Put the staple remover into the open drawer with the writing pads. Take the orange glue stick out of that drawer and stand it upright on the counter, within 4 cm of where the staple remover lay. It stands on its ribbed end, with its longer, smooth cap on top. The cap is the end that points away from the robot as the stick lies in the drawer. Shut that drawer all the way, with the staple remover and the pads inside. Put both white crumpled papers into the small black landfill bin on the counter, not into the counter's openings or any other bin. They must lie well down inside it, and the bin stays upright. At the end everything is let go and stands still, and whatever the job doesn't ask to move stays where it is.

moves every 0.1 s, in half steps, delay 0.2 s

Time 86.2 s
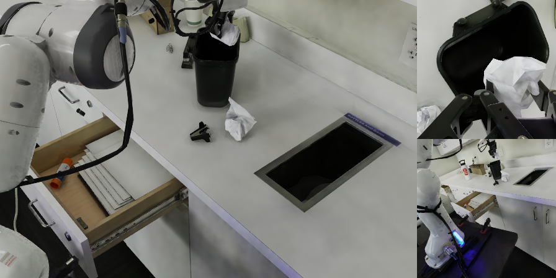C541 R510655540500590544554463576049e448591408

R492516547503504495490
R493514542503504495490
R494512536503504495490
R495512534
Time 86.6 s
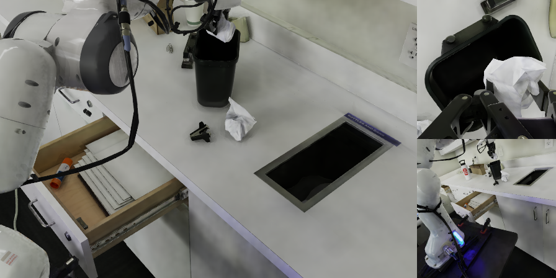C541 R508656546501589545555462574049e449596411

R495510532
R495510532501502496490
R494512530501502496490
R494512522
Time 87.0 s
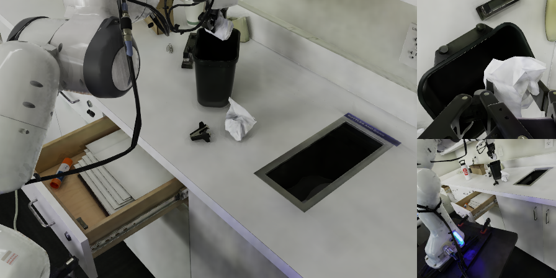C541 R506656549501588547556461573049e449599413

R495512515
R498510511
R498510509
R498510509
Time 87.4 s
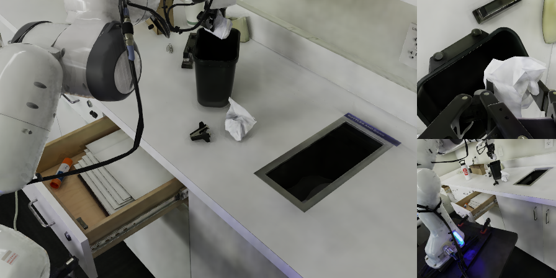C541 R506657551501588548557460572049e449602414

R499510506
R501508504
R502504502
R504500499
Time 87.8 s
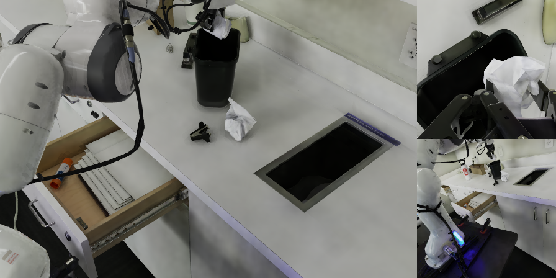C541 R505658553502588548556460572048e449603415

R503498497
R502498498
hold
hold
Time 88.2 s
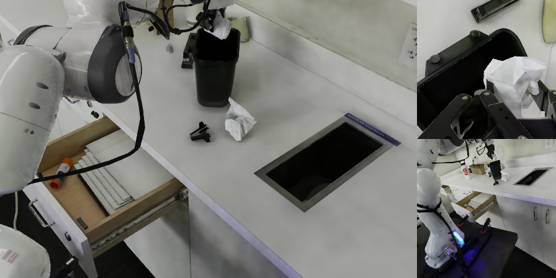C541 R506658553503588547556459572048e448604415

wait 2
R498530502500496500490
R497560507500494500490
R497558507500494500490
R500570510502492500490
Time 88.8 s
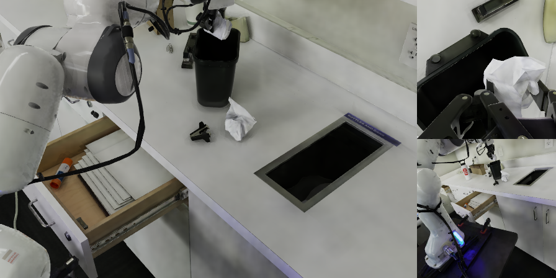C541 R506659553503588547556460572048e449604416

R501576514506492499490
R503560516508492498490
R501568516508492500490
R503576514508494500490
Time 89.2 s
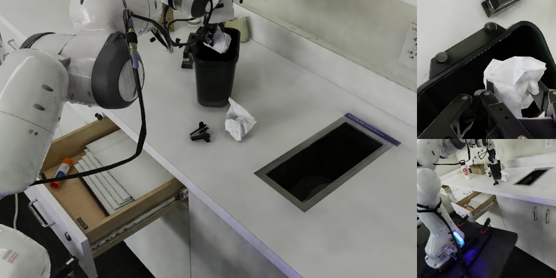C541 R505670552502590544555462574048e449608417

R503560514508494500490
R503568514511496502490
R503574514511496502490
R503576514511496502490
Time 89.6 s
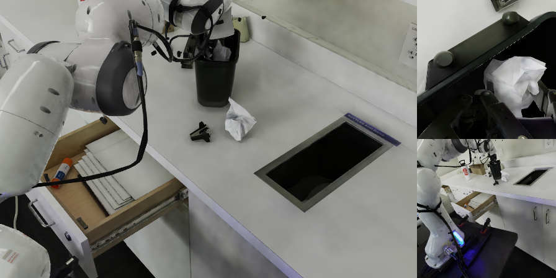C541 R506681553503590544554462575048e449613419

R505576513509494502490
R505562513509494502490
R505548515511496502490
R506524517511496502516
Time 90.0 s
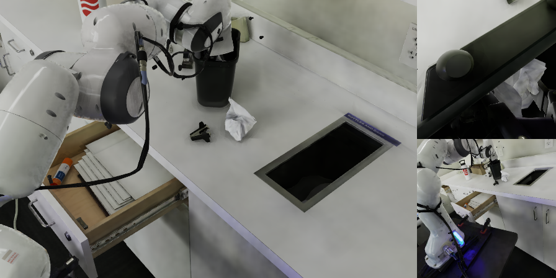C541 R506694553503590543554462575048e450618420

R503508516511496502516
R503496516511496504516
R503492516511496504511
R503494514511496504500
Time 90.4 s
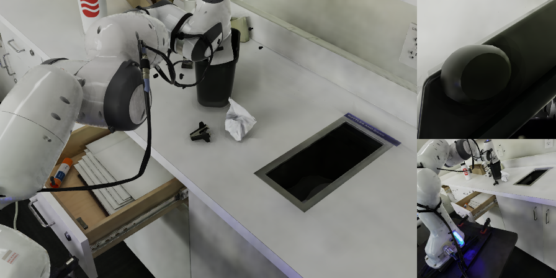C541 R506699553503590543554462575058e450622420

R503496512511496502500
R504498509509496502500
R501502506
hold
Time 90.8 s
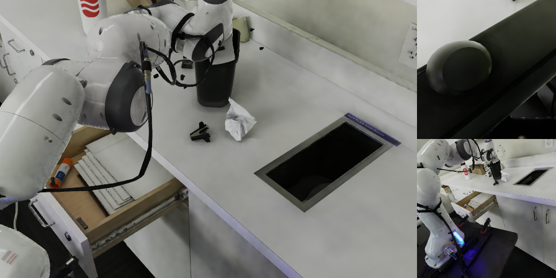C541 R506698555502589546554461575064e451623420

hold
hold
hold
R498462498
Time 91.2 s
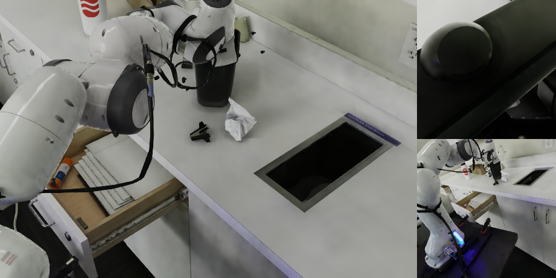C541 R507698555500588548553460574064e451623420

R497426497
R494382491
R490352484
R486338474492500502500
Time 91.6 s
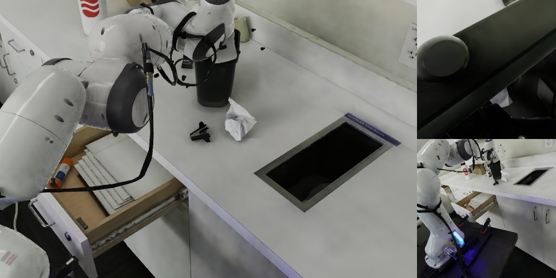C541 R507693557501587549553457574064e451621420

R485338467490502502500
R486342456488504503500
R487350450488506503500
R491362428486506501500
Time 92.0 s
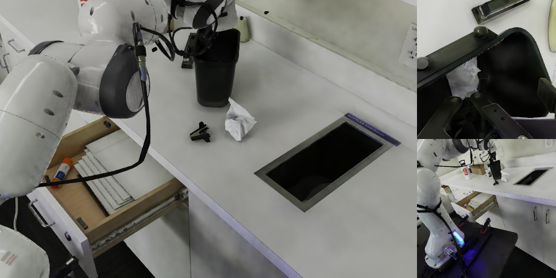C541 R506669558500585552551455573064e450611417

R495372409486506501500
R500424385484508501500
R500472369482508502500
R500510357482506504500
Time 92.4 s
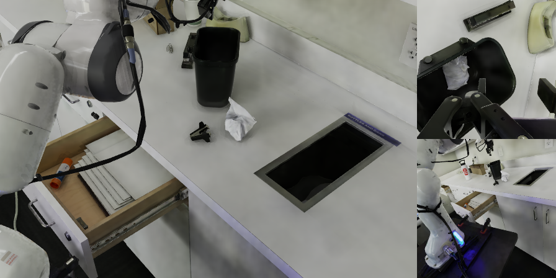C541 R506646553500585553551454573064e449600413

R497522382486504501500
R496538386488504501500
R494548389490504502500
R495558384492502502500
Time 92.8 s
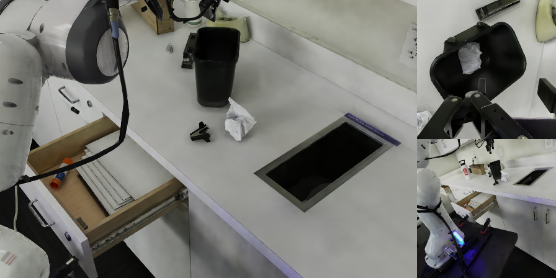C541 R507644541500587549553458574064e446586405

R496546398494502501500
R496548397492502502495
R496548397493504504495
R495554393493504504500
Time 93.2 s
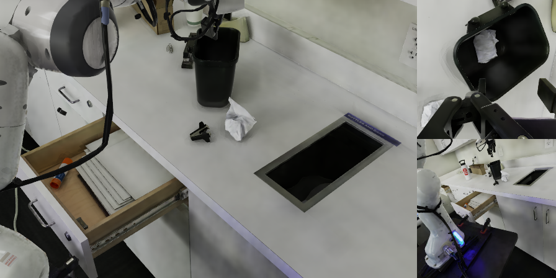C541 R509651530501588547553460575064e445580399

R497544409495502503500
R499548410493502504500
R501552410491504504500
R504560407489504504500
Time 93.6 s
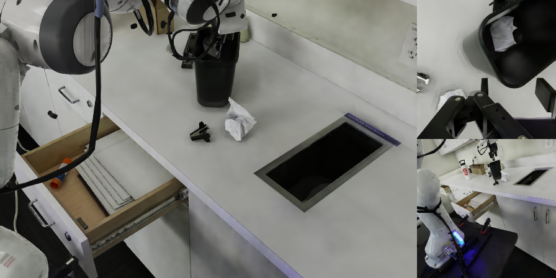C541 R510659520500590545554462575059e444576395

R503548420491504504500
R509550430485506505500
R514550442481508506500
R518550449477508507500
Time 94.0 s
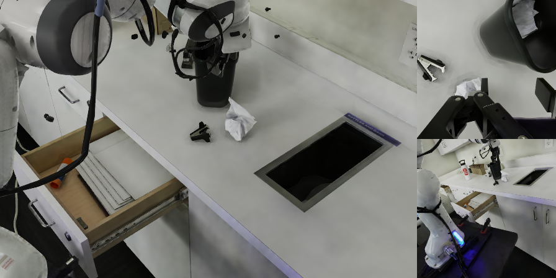C541 R512668511499591541556467576059e445575394

R519552455475508507500
R519542465479508507500
R517536474477510507495
R516530478475510506495
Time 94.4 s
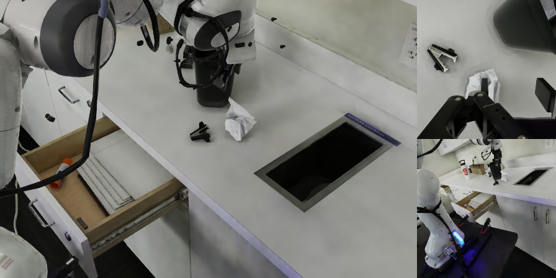C541 R514675506497594535558473577059e446576395

R514526481475510506500
R515524483476510503500
R515522483476510503500
R514522481476510503500
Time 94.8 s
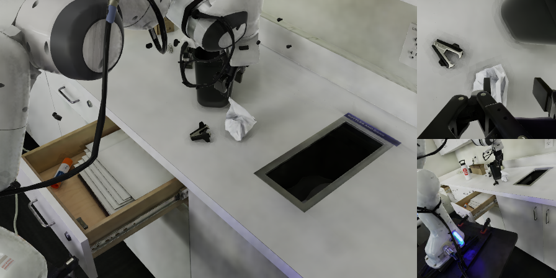C541 R515679505495596528560480577054e448579398

R514522481476510503500
R513516483480510502500
R511510483484508499500
R508506482485508499500
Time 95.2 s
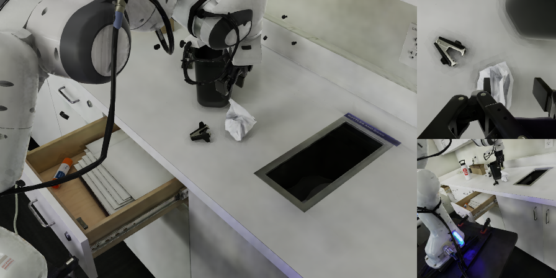C541 R516682505493597522562487577054e450583400

R506502480487506499500
R506500478487506499500
R505500476487506499500
R504498481491506498500
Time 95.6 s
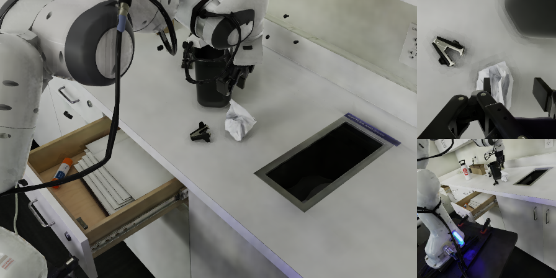C541 R517683505493598520563489577054e450585402

R502500489494504499500
R499500494
hold
hold
